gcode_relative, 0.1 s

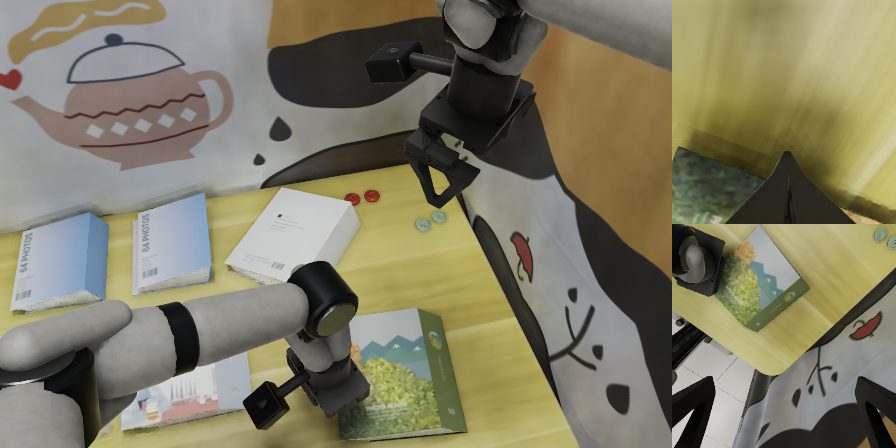R 404 -142 365, 0 3 -100, 67 -74 -3, 89. L 338 9 18, -1 -1 -100, 94 35 -1, 0. Camera 31 66 791, 61 -13 -78, -21 -98 0

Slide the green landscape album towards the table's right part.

T2 G91 G1 X-0.5 Y-2.3 Z0.3 A0.0 B0.0 C-0.2 S0.0
